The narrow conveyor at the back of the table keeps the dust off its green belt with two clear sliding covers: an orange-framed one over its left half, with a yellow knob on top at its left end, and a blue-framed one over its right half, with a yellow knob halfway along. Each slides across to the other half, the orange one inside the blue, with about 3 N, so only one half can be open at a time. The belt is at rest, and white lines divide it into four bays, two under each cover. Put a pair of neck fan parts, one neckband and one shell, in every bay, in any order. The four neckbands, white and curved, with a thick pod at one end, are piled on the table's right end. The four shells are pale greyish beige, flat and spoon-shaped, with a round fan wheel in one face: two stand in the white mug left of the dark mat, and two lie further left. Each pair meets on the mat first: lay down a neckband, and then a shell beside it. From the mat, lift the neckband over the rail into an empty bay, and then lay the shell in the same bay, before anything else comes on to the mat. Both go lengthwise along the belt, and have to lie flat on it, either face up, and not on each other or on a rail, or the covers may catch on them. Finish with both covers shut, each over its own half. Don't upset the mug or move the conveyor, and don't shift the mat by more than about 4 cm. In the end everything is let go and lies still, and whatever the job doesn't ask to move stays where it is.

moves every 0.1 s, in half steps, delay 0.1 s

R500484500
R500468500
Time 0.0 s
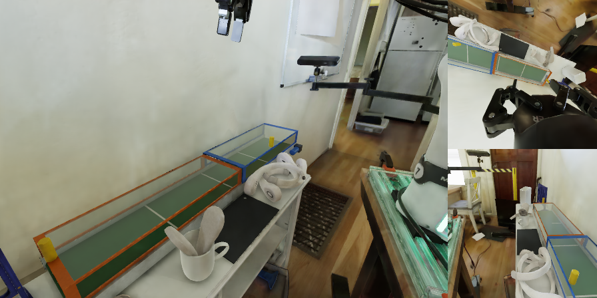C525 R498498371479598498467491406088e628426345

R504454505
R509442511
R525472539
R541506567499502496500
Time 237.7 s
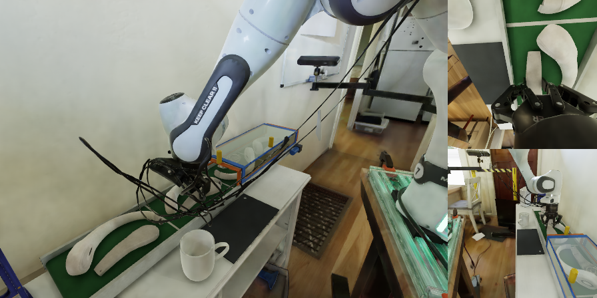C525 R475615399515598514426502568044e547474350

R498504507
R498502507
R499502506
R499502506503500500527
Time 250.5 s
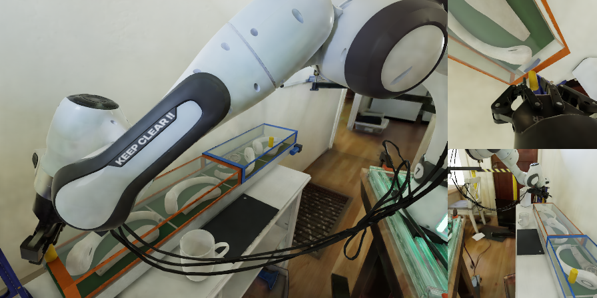C525 R402595327450587496508500400044e542497333

R504500499
R504500499
hold
hold
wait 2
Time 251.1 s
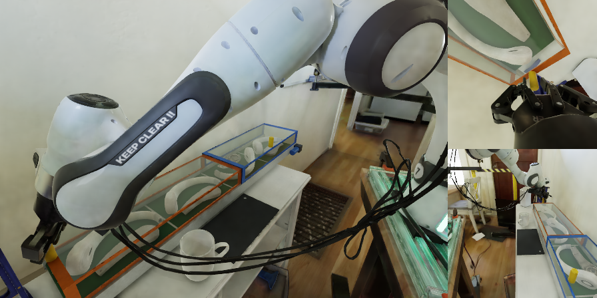C525 R403595328450587496508500400044e542497333

hold
hold
hold
hold
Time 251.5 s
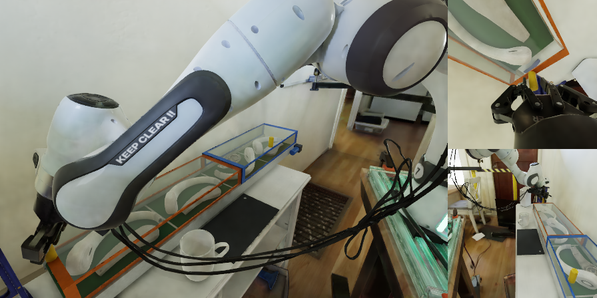C525 R403595327450587496508500400044e542496333

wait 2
R502486503
R508472507
R529438505
R550408502
R583380477500498500540
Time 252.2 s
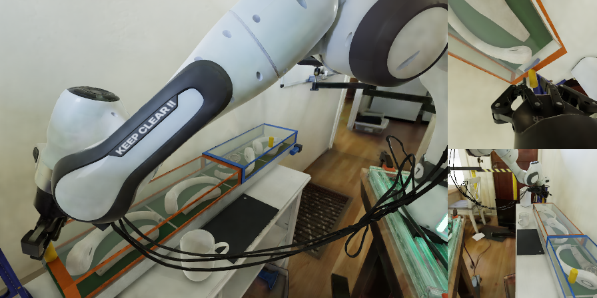C525 R404591328450587496508500400044e543491333

R613366454500498500540
R624378435499498498540
R629394432502500499530
R605426450502502499521
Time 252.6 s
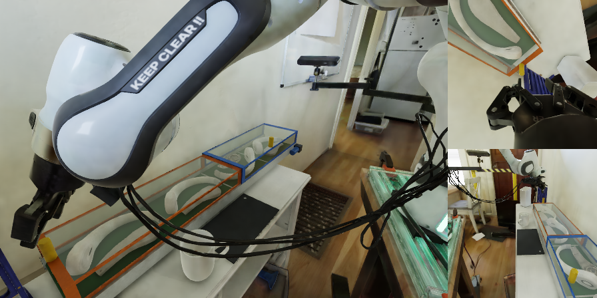C525 R415573319450587494510499401072e551472329

R580450469503504500511
R545474493501506502500
R520488510502506503500
R501494517501506504500
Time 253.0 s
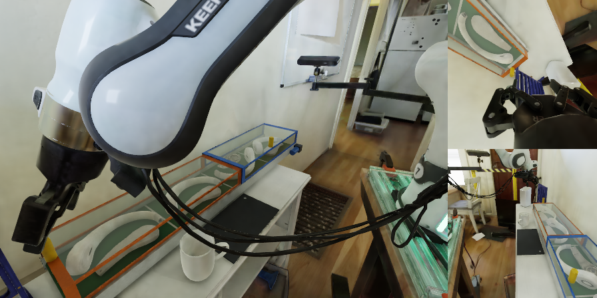C525 R428565311453588494512499401088e560459325

R491496517502506506500
R487494513502506506500
R486492511500506507500
R486494505501504504500
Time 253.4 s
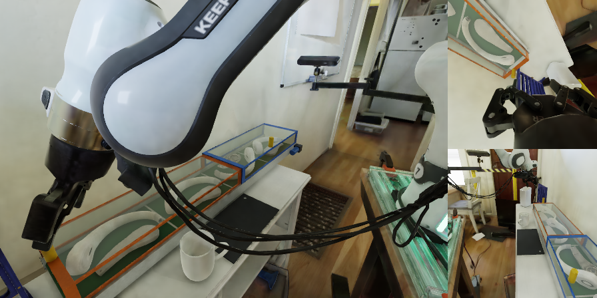C525 R429565313452588495511500401088e561458326

R490496503
R493500500
R494500499
R494502499
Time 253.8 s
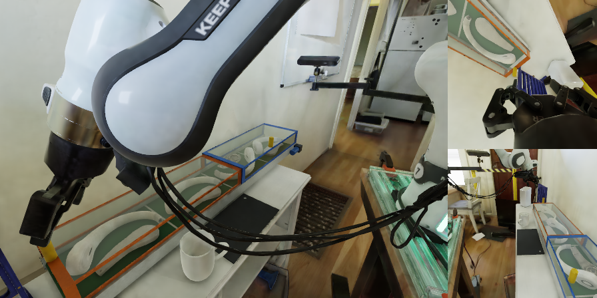C525 R428564314451587496509500400088e561458325

R494502499
R494502499
R494502499
R494502499
R494502499
R494502499
R494502499
R497502500
hold
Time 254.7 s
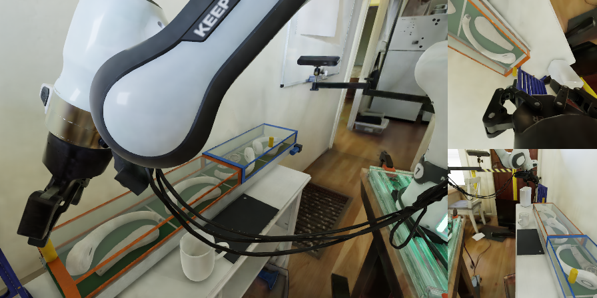C525 R427564314450587496509500400088e561458325

hold
hold
hold
hold
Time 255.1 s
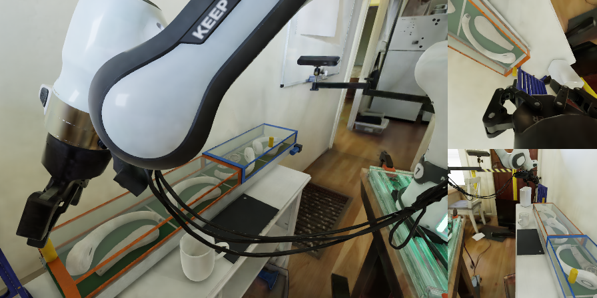C525 R427564314450587496509500400088e561458325

hold
hold
hold
hold
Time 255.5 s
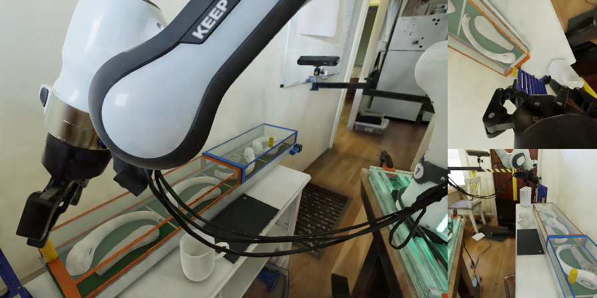C525 R427564314450587496509500400088e561458325

hold
hold
hold
hold
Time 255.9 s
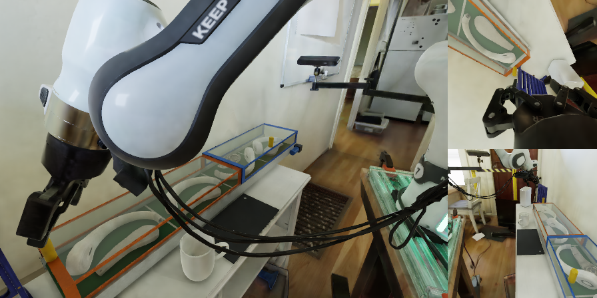C525 R427564314450587496509500400088e561458325

done
